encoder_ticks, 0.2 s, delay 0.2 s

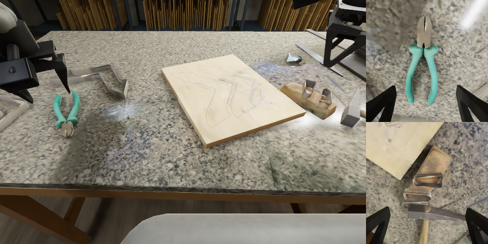R joints -125 48 -103 -85 42 50 -77, 445 -256 137, 1 0 -100, 86 -51 1, 89. L joints -102 75 -88 -82 1 -64 -77, 382 351 80, 1 0 -100, -48 88 0, 70. Torso joints 560. Base. Camera 66 59 312, 70 1 -72, 0 -100 -1
627,2595,880,1078,2530,2614,1172,89,889,2903,1049,1114,2059,1317,1173,70,560,0,0,2048

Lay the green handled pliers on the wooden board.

627,2595,880,1078,2530,2614,1172,90,889,2900,1046,1112,2057,1317,1179,70,560,0,0,2048
